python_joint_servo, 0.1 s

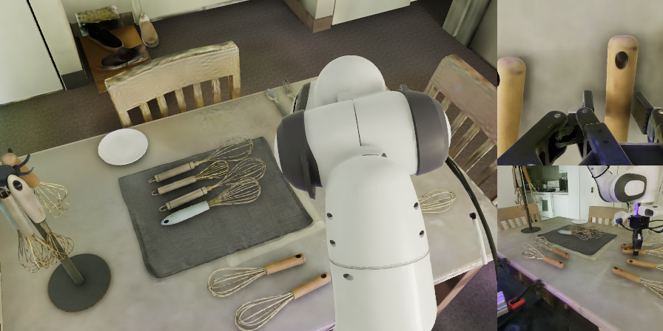R joints -9 47 -21 -98 20 144 30, 593 -327 21, 1 -7 -100, 94 33 -2, 41. Camera -28 204 958, 59 -24 -77, -37 -93 0
arm.servo_j([-0.156, 0.818, -0.364, -1.712, 0.344, 2.516, 0.522])
arm.gripper.move(0.041)

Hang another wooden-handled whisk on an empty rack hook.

arm.servo_j([-0.166, 0.839, -0.354, -1.696, 0.346, 2.550, 0.498])
